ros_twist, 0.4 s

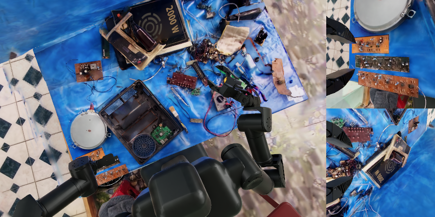R 359 -385 214, 81 18 -56, 47 -77 43, 67. L 260 359 100, 2 23 -97, -99 13 1, 59. Camera 245 -57 1401, 7 -4 -100, -49 -87 0

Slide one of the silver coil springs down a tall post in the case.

right_twist: {linear: {x: 0.000, y: 0.076, z: -0.026}, angular: {x: -0.53, y: 0.16, z: 0.06}}
right_gripper: {position: 0.056}
left_twist: {linear: {x: 0.065, y: 0.035, z: 0.023}, angular: {x: 0.10, y: -0.02, z: 0.00}}
left_gripper: {position: 0.058}
